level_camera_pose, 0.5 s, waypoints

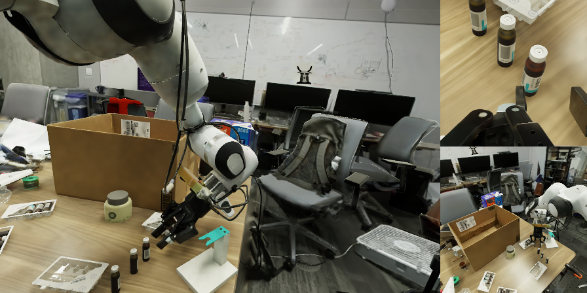R -125 404 490, -69 60 -41, -55 -6 83, 37. Camera 449, 2 27 96, 100 -9 0
R469601373431560459445494583037

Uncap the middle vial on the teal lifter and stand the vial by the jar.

R470600371436560453440499580038
